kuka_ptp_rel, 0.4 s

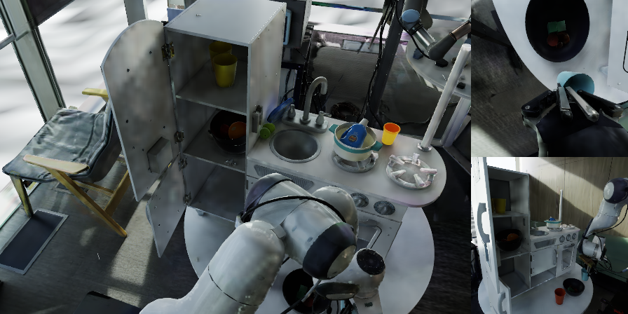R joints -30 37 -2 -128 36 173 38, 439 -305 -328, 14 2 -99, 95 -27 13, 4. Camera -215 -183 853, 68 26 -69, 36 -93 0

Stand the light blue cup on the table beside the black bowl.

PTP_REL {A1 -1.60, A2 6.61, A3 1.94, A4 4.05, A5 1.25, A6 2.76, A7 -1.94}
GRIP(0.2)
